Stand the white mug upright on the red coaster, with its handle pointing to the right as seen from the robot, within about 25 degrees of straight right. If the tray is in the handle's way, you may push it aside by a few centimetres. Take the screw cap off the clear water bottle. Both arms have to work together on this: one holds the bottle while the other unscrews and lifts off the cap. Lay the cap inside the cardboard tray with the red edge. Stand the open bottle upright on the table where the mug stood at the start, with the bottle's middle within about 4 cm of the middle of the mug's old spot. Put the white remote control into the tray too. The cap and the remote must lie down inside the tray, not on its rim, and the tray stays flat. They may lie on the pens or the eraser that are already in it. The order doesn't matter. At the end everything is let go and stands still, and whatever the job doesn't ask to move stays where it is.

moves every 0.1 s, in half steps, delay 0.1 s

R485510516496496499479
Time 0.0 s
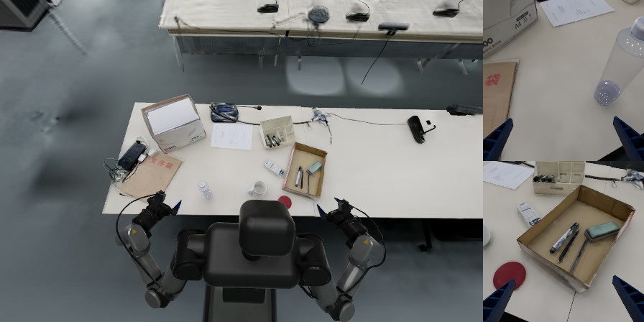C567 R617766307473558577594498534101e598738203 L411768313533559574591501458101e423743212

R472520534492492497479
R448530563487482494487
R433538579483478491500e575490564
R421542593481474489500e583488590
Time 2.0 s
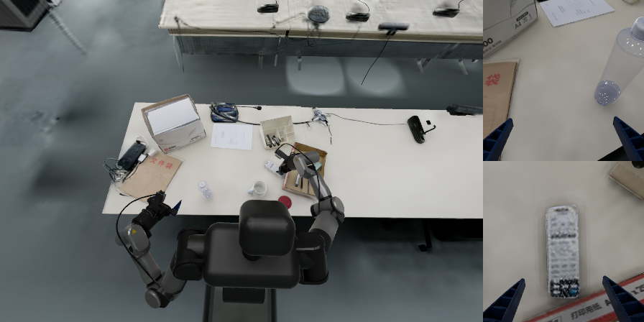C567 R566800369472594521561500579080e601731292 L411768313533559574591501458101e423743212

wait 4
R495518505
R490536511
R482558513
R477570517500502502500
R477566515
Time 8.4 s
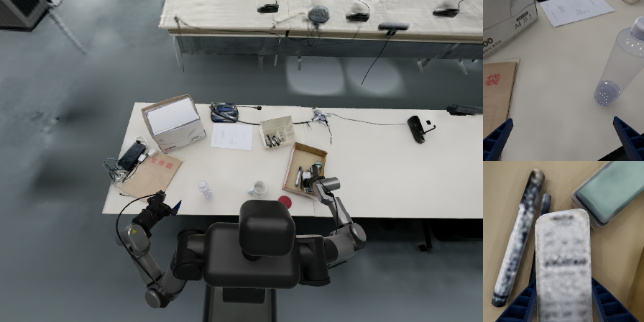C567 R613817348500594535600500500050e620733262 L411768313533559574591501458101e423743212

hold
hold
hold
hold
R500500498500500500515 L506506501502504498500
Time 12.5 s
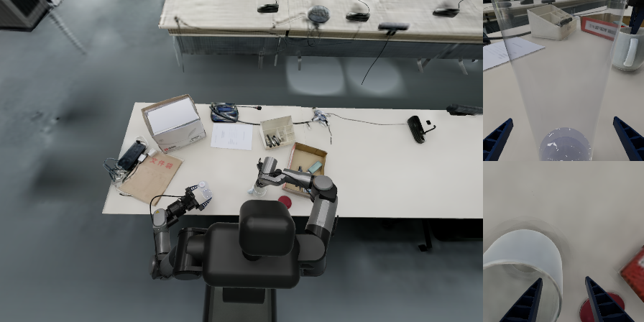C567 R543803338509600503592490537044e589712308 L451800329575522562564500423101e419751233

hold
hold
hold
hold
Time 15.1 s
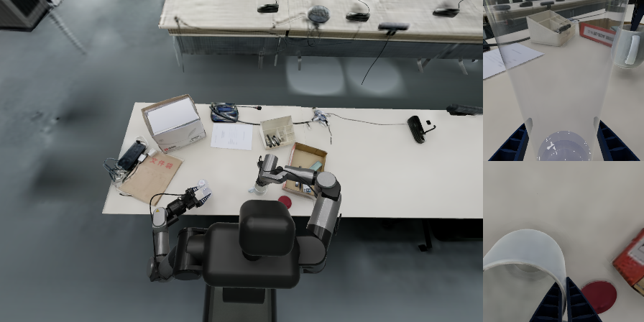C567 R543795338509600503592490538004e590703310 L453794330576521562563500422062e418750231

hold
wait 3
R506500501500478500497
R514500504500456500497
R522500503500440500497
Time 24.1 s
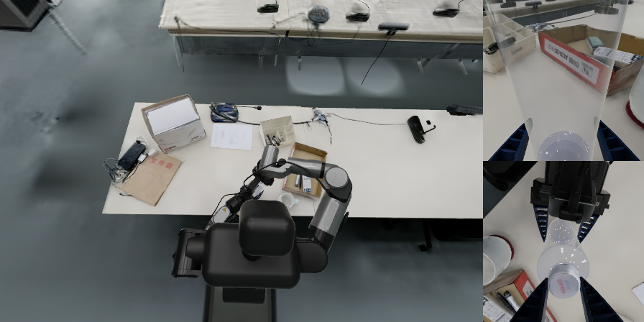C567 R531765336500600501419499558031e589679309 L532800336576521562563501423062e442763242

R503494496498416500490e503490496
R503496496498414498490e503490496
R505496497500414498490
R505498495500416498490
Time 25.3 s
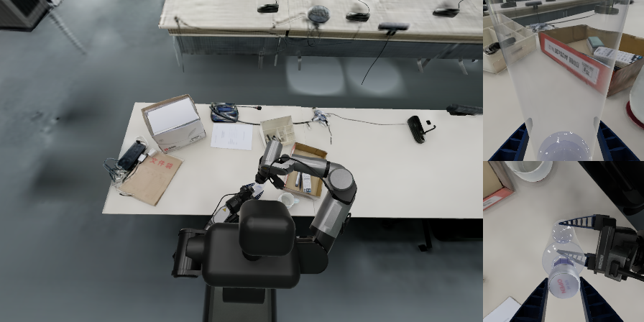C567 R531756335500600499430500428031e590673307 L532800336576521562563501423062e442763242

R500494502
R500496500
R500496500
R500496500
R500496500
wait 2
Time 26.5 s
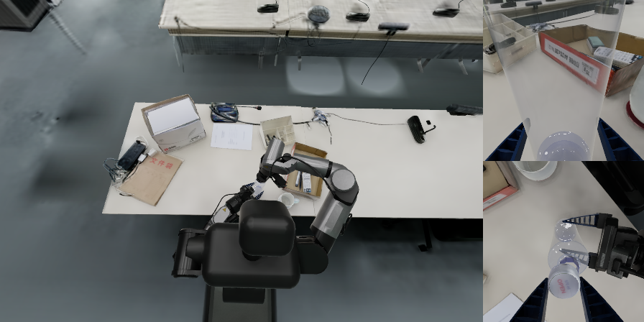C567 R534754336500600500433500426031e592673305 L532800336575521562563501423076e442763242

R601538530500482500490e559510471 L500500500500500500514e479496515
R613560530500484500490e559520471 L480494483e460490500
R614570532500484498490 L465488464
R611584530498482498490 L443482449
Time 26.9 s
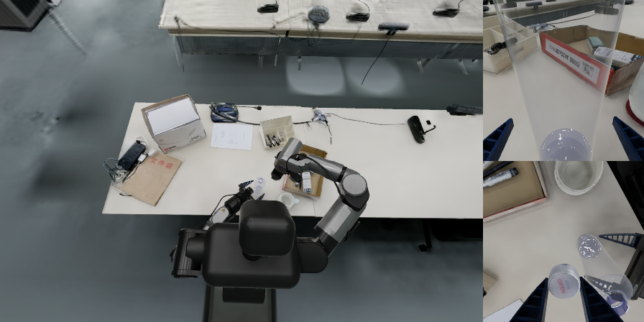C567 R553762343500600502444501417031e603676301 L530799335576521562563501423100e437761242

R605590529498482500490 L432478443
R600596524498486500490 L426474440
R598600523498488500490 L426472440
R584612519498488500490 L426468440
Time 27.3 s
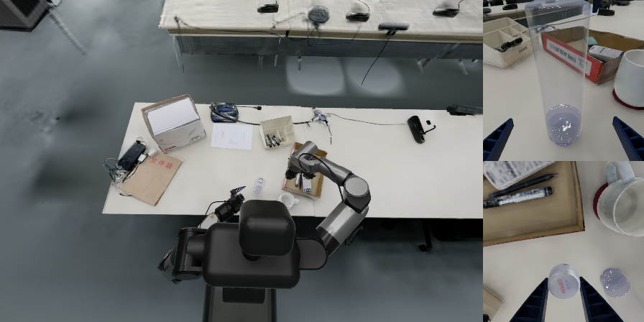C567 R573779349500600502457501410031e609685298 L517794323576521562563501422100e428755230

R574622516498490498490 L428464442
R546628503498494500490 L442470455
R530630501e483594507 L453478464
R515608494e481584505 L475488480
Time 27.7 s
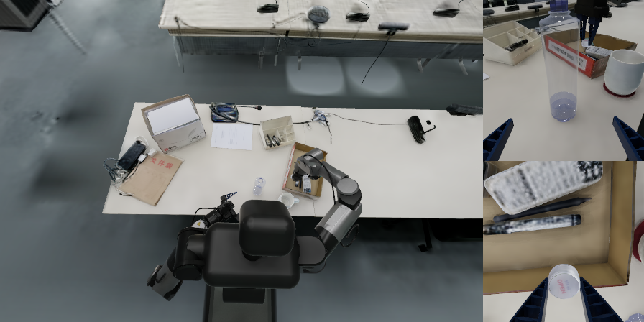C567 R586802354500600502463502407031e608697299 L504787313576521562563501422100e422746217

R501588492 L491498493
R497560495
R499544496
R498522498
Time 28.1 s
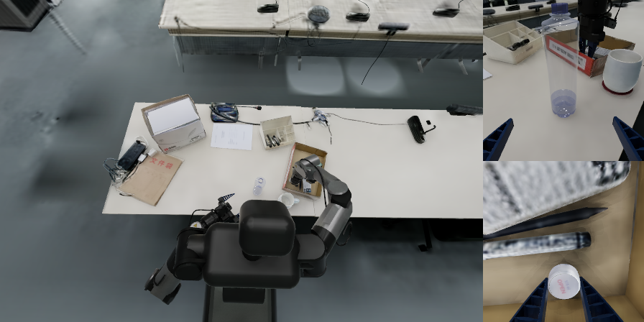C567 R588817353500600502463501407031e605709300 L502786311576521562563501423100e422744214

R498510498
R498504498
R498504498
R496504497
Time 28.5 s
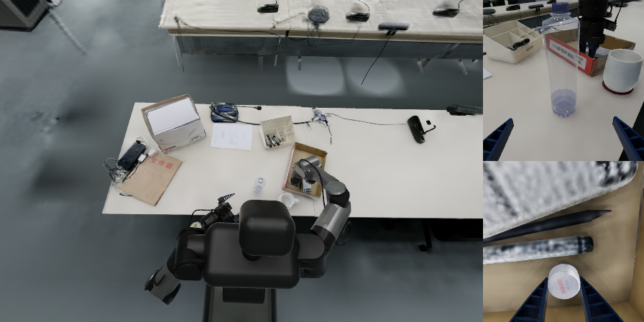C567 R588819353500600502462501407031e604710300 L502786311575521562563501423100e422744214

R496504497
R498502498
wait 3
R500500500500500500514
R500500500500500500514
R500500500500500500512
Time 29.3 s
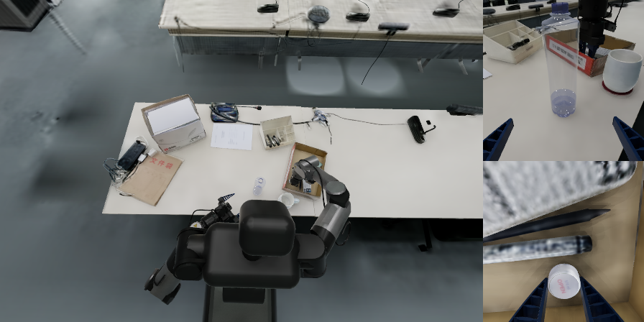C567 R587819353500600501462501407031e604710300 L502786311575521562563501423100e421744214

hold
hold
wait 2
R500480500
R500460500
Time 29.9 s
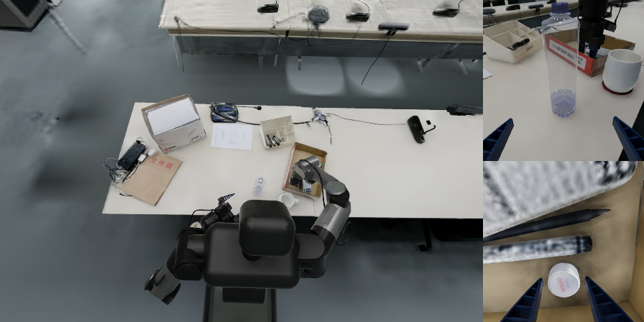C567 R587819352499600501463501407043e605709300 L502786311575521562563501423100e421744214

R504428503
R503406505
R501388506
R499380506
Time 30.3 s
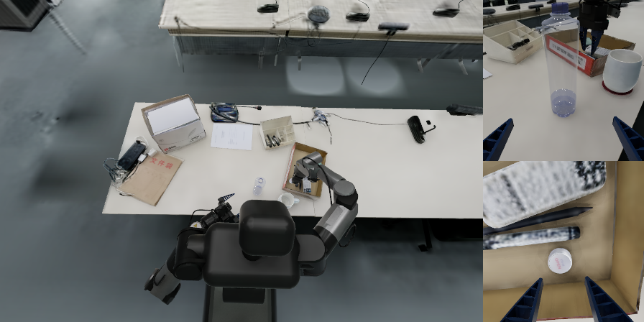C567 R587805351500600500463500407043e609701299 L502786311575521562563501423100e421744214

R499388508
R501398508e519462483
R501424506e512476486
R499444506
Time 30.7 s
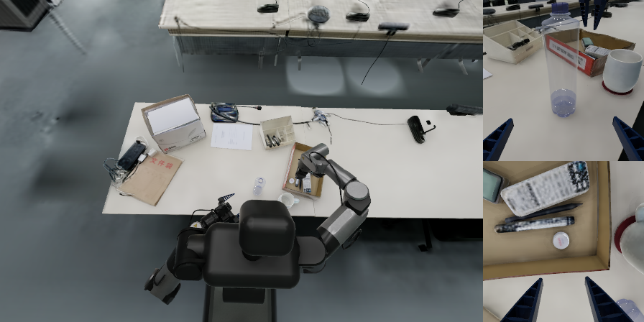C567 R587786352500600500463500407043e613692296 L502786311575521562563501423100e421744214

R500472500
R499486504
hold
hold
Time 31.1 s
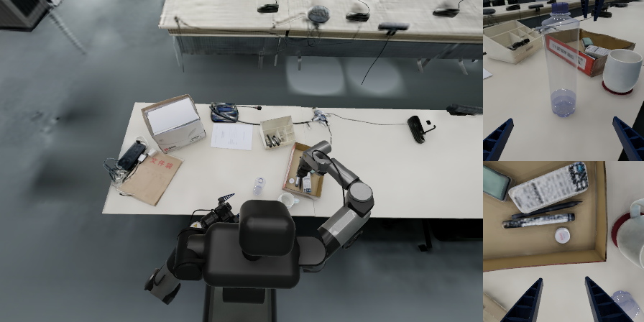C567 R587779352500600501463501407043e614689295 L502786311575521562563501423100e421744214

hold
hold
hold
hold
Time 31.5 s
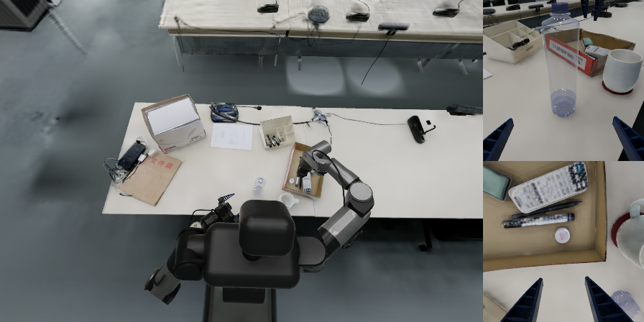C567 R587779352500600501463501407043e614689295 L502786311575521562563501423100e421744214

hold
hold
hold
hold
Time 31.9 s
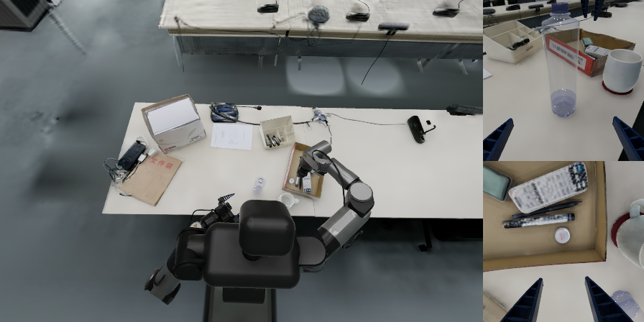C567 R587779352500600501463501407043e614689295 L502786311575521562563501423100e421744214

hold
hold
hold
hold
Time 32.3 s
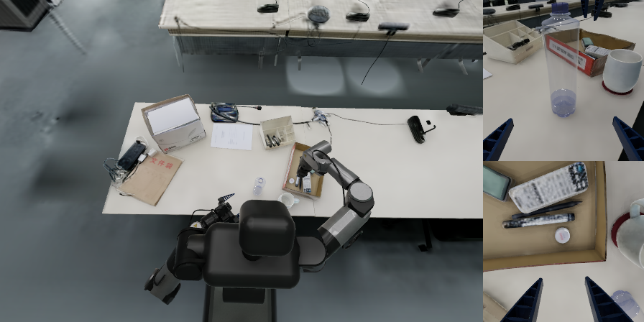C567 R587779352500600501463501407043e614689295 L502786311575521562563501423100e421744214

done
